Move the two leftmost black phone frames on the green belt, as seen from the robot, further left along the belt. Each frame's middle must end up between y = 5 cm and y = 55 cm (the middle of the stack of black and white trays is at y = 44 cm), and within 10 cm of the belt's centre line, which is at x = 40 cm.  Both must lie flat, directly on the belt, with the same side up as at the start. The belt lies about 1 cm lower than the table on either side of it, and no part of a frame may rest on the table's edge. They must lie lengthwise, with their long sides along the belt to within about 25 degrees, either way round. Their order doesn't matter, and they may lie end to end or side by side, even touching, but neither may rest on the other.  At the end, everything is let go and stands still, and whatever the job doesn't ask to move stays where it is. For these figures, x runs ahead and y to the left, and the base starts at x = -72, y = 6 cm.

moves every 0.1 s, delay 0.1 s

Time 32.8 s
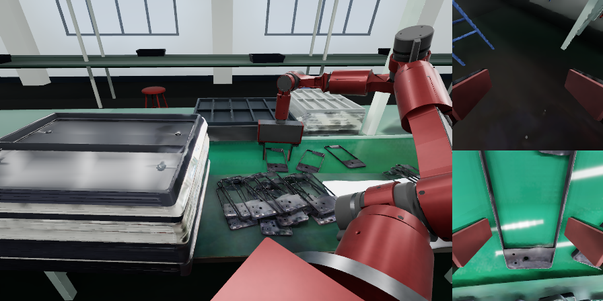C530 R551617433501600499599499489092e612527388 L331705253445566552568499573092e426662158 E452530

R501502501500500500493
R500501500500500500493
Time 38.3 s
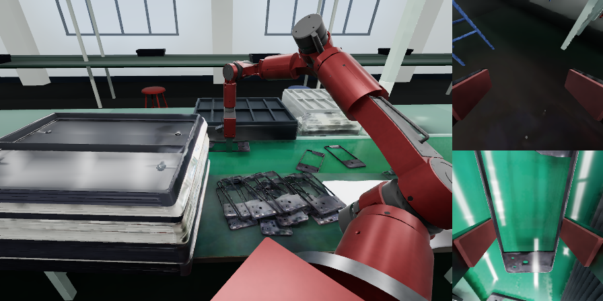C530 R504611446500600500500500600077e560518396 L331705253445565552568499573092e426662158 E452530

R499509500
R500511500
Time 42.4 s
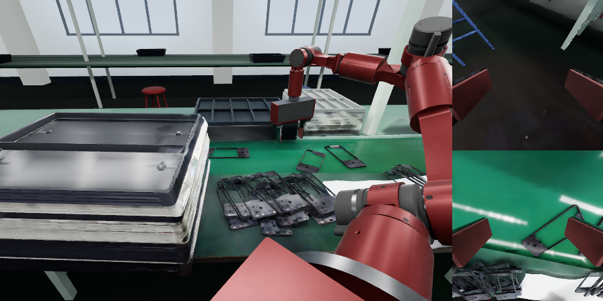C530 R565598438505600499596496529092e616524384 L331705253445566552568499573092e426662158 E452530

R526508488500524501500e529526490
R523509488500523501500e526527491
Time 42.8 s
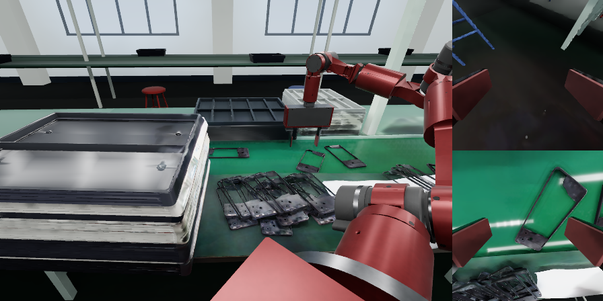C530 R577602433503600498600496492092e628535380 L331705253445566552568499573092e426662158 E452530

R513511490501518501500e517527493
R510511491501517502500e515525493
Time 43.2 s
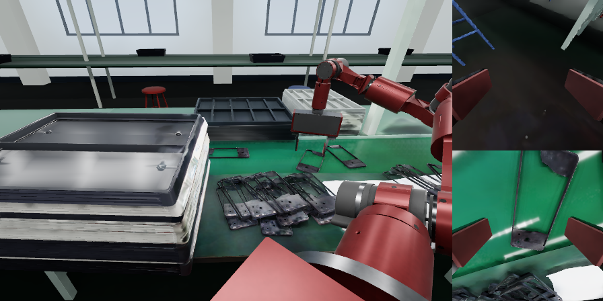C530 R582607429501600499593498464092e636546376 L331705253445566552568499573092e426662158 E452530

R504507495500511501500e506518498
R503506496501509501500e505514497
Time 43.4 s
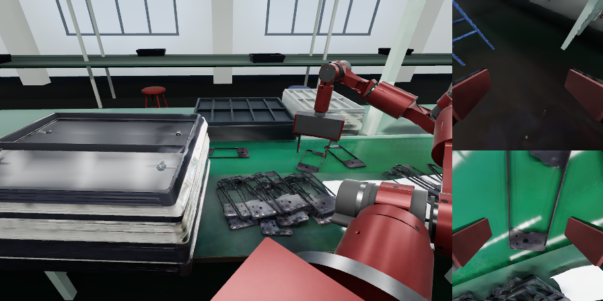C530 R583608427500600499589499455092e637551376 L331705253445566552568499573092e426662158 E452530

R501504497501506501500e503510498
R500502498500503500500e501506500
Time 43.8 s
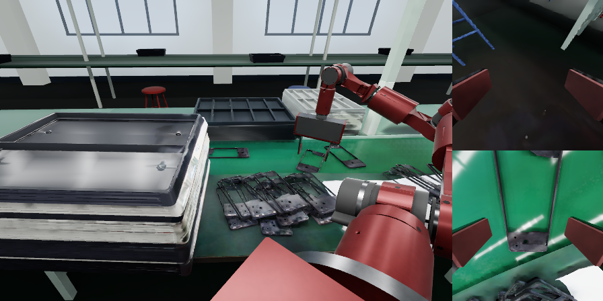C530 R584610426500600500586500448092e638554375 L331705253445566552568499573092e426662158 E452530

hold
hold
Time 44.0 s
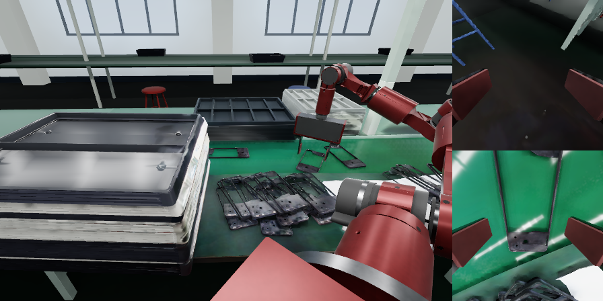C530 R584610426500600500586500448092e638554375 L331705253445566552568499573092e426662158 E452530

hold
R500506500
R500512500500501501500
R501513500
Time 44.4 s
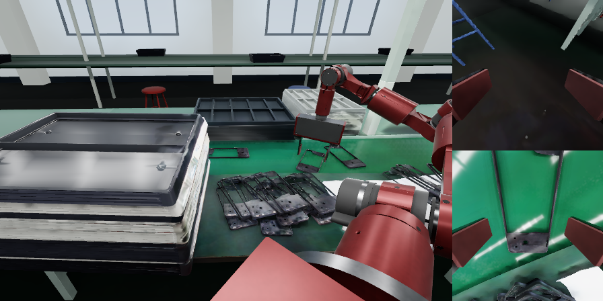C530 R584611426500600499586500448092e639555375 L331705253445566552568499573092e426662158 E452530

R501511500
R500510500
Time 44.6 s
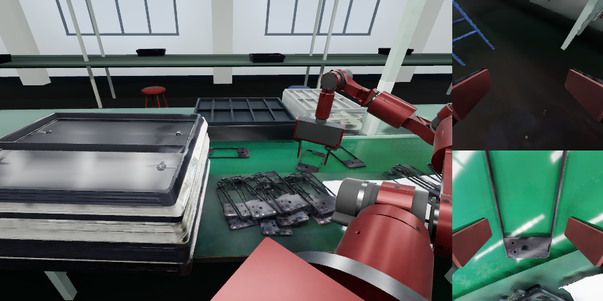C530 R584614426499600499585500448092e639557375 L331705253445566552568499573092e426662158 E452530

R500510500
R500508499
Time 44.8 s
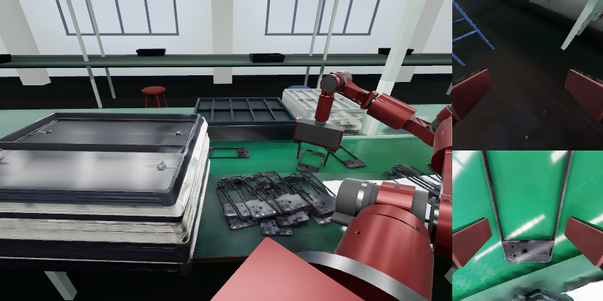C530 R584616426499600499585501448092e639558374 L331705253445566552568499573092e426662158 E452530

R500505500
R500502500500500500493
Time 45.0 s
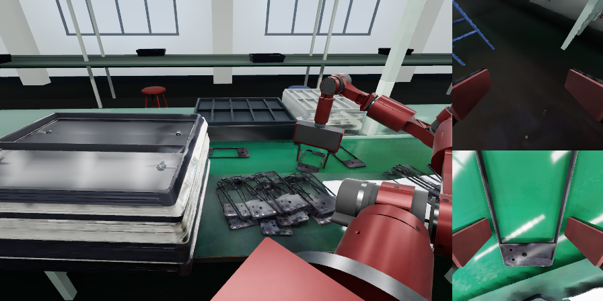C530 R584618426499600499585501448092e640559374 L331705253445566552568499573092e426662158 E452530

R500501500500500500493
R500500500500500500487
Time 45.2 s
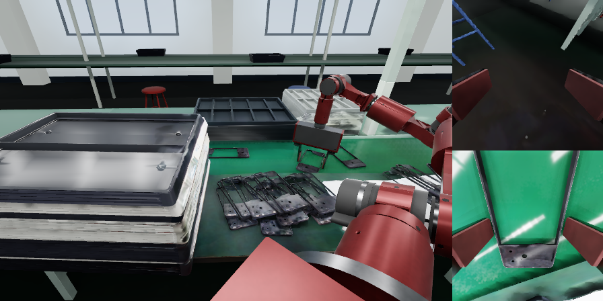C530 R584618426499600499585501448087e640559374 L331705253445566552568499573092e426662158 E452530

R500500500500500500487
R500500500500500500487
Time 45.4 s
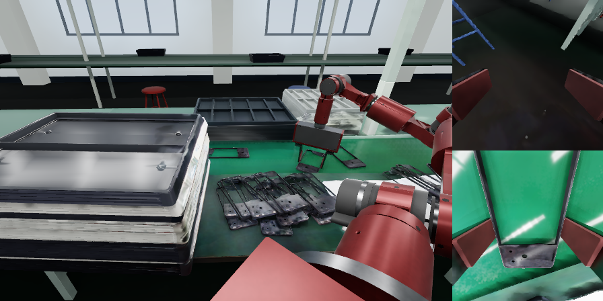C530 R584618426499600499585501448078e640559374 L331705253445566552568499573092e426662158 E452530

R500500500500500500487
R500500500500500500487
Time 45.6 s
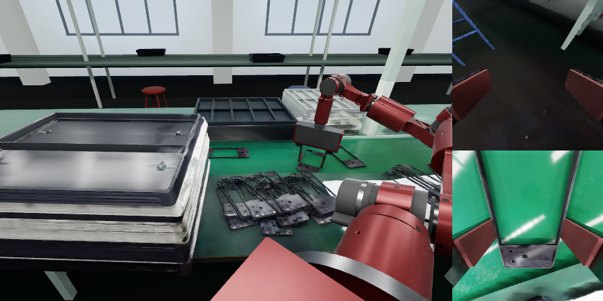C530 R584618426499600499585501448076e640559374 L331705253445566552568499573092e426662158 E452530

R500500500500500500493
R500500500500500500493
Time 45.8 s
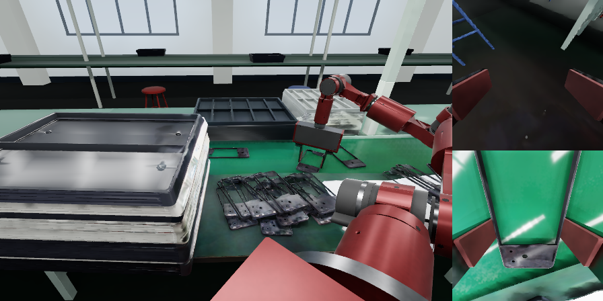C530 R584618426499600499585501448076e640559374 L331705253445566552568499573092e426662158 E452530

R501494500500500500493
R500488500
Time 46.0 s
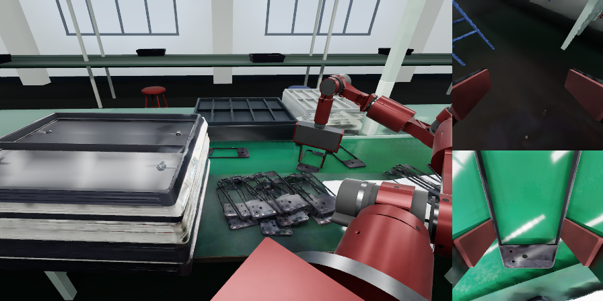C530 R584618426499600499585500448076e640559374 L331705253445566552568499573092e426662158 E452530

R500486500
R500485500
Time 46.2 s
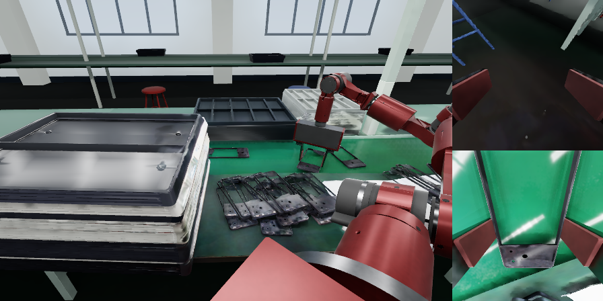C530 R584616426499600499585500447077e639558374 L331705253445566552568499573092e426662158 E452530

R500486500
R500490501
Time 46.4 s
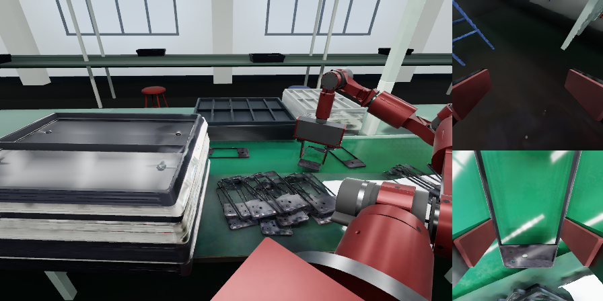C530 R584613426499600499585500447077e639557375 L331705253445566552568499573092e426662158 E452530

R500496500
hold
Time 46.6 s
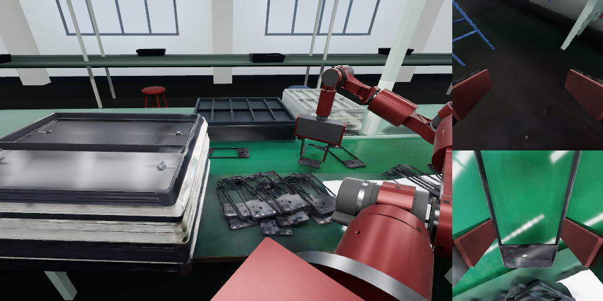C530 R584611426499600499585500447077e639556375 L331705253445566552568499573092e426662158 E452530

hold
hold
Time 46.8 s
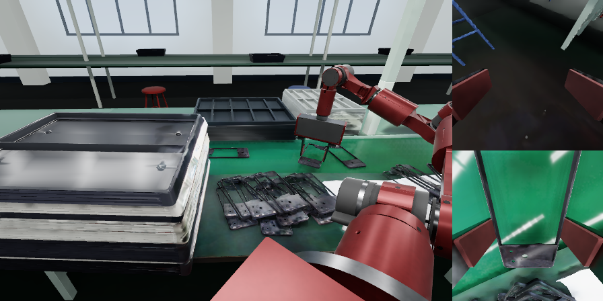C530 R584611426499600499585500447077e639556375 L331705253445566552568499573092e426662158 E452530

hold
R499499501500499500490e499496501
R497497502500496500490e498492501
R495495502501492499490e497489502
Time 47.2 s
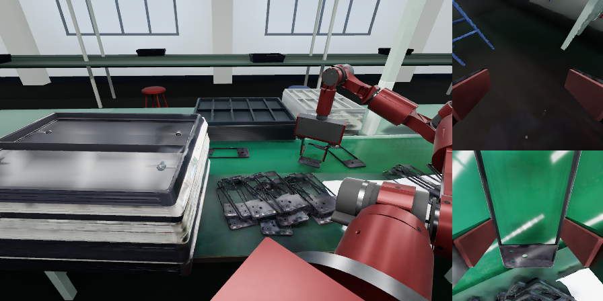C530 R584610426499600499586500449076e639555375 L331705253445566552568499573092e426662158 E452530

R493493503501489499490e495486503
R490492504501486499490e493482504
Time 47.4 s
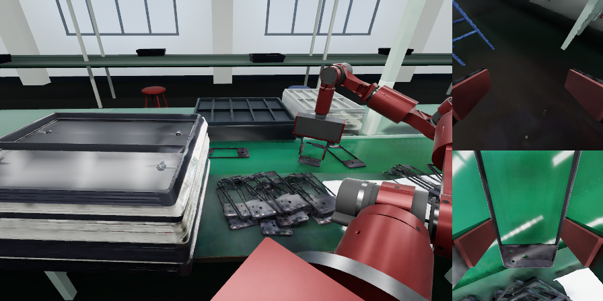C530 R583609427500600500589500455076e638553375 L331705253445566552568499573092e426662158 E452530

R487491505501483499490e491478504
R484490505501480499490e489475505
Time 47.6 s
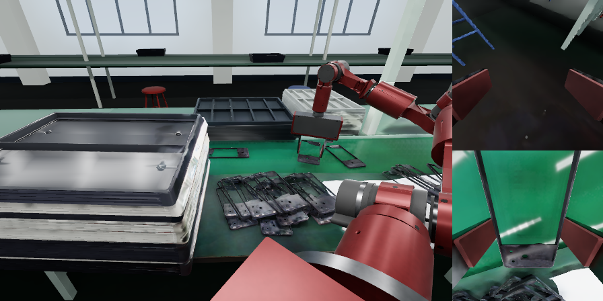C530 R580607428500600501594500466076e636548376 L331705253445566552568499573092e426662158 E452530

R481489505502478498490e487473506
R477489505502476498490e483471507
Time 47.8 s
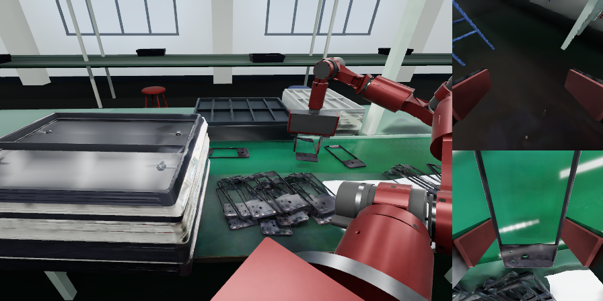C530 R576605429501600502598500482076e634543377 L331705253445566552568499573092e426662158 E452530

R474490505501474498490e480470507
R471491504501473498490e477470508
